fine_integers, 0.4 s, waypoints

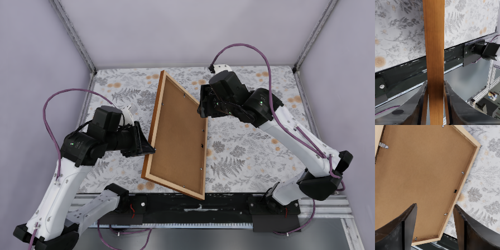R 260 -31 328, 63 39 -67, 29 -92 -27, 50. L 131 162 277, 39 -56 -74, -6 -81 58, 20. Camera -158 19 959, 49 2 -87, 1 -100 -2
26048,-3118,32776,-25683,-2410,-10315,5029,13079,16172,27741,24649,827,5241,1970

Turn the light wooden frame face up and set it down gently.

28840,1184,37159,-25080,2612,-11472,5526,17001,11722,31319,26094,1448,8284,0
